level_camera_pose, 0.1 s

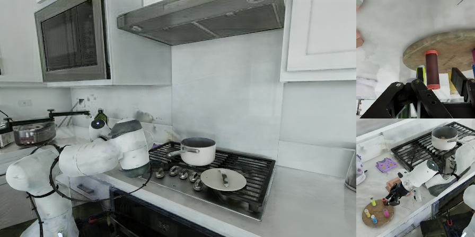R -542 409 1164, -33 67 66, -90 -1 -45, 42. Camera 465, 0 17 99, 100 1 0
R364602541467567566410499455042

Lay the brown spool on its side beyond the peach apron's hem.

R364604544469567567409500458042
